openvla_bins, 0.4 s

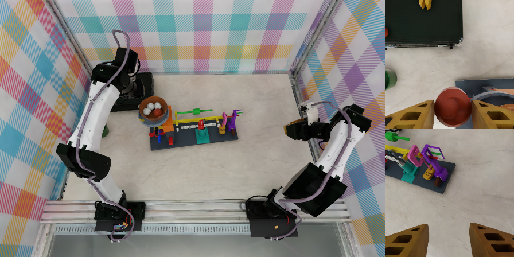R 361 -8 830, -53 -14 83, 82 -33 47, 36. L -228 -140 862, -5 2 100, 100 -8 5, 31. Camera 960, -1 -50 -87

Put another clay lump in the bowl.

128 128 128 128 128 128 98 151 148 117 128 136 143 0
